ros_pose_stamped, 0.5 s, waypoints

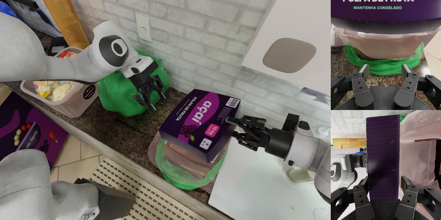R 457 -94 332, 9 93 -34, -7 -34 -94, 55. L 468 194 257, -6 -62 -78, -100 10 0, 59. Camera 158 -13 793, 46 25 -85, 49 -87 1
right_pose: {position: {x: 0.4566, y: -0.0942, z: 0.3324}, orientation: {x: -0.818, y: 0.055, z: -0.017, w: 0.573}}
right_gripper: {position: 0.0552}
left_pose: {position: {x: 0.4680, y: 0.1936, z: 0.2574}, orientation: {x: 0.634, y: -0.700, z: 0.221, w: 0.243}}
left_gripper: {position: 0.0594}

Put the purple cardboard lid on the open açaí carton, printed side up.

right_pose: {position: {x: 0.4591, y: -0.0958, z: 0.3067}, orientation: {x: -0.822, y: 0.033, z: -0.018, w: 0.568}}
right_gripper: {position: 0.0154}
left_pose: {position: {x: 0.4675, y: 0.1939, z: 0.2572}, orientation: {x: 0.635, y: -0.699, z: 0.221, w: 0.243}}
left_gripper: {position: 0.0597}
